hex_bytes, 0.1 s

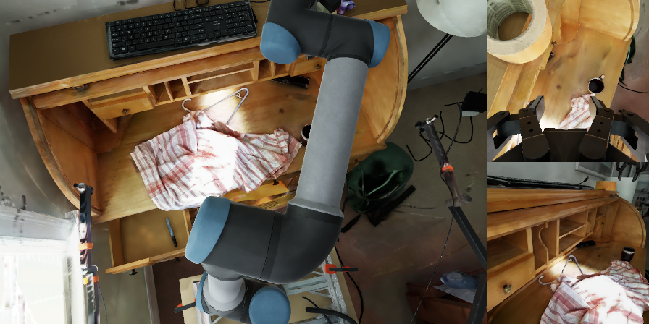R 164 606 549, 26 94 20, 57 2 -82, 56. Camera 1260, 0 94 33, 100 0 0

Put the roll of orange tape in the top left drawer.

84A7EC80781680E7CD585
